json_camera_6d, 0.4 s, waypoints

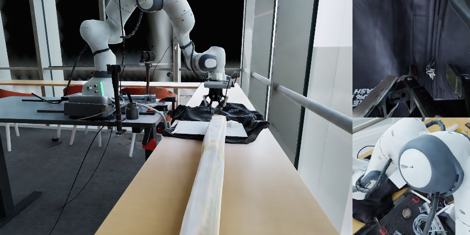R 215 -31 1363, 0 97 24, -99 -4 16, 46. Camera 325, 0 -97 -24
{"arm": {"position": [0.215, -0.031, 1.363], "rotation": [-0.165, 0.233, -0.958, -0.986, -0.043, 0.159], "gripper": 0.046}}

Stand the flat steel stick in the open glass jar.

{"arm": {"position": [0.212, -0.056, 1.352], "rotation": [-0.182, 0.162, -0.970, -0.983, -0.053, 0.176], "gripper": 0.045}}
